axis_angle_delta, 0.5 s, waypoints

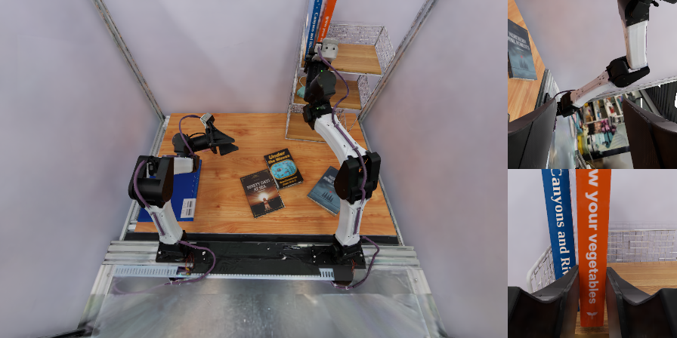R 604 -198 476, 86 -14 49, -15 -99 -2, 21. L 366 107 247, 21 -97 14, -22 9 97, 61. Camera -114 11 864, 51 2 -86, 2 -100 -1

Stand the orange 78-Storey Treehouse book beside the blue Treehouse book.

right position: 0.4 0.3 -1.6; rotation: -0.65 0.61 0.45 2.2; gripper: 3.5
left position: 0.0 0.0 0.0; rotation: -0.05 -1.00 0.03 0.1; gripper: 6.1
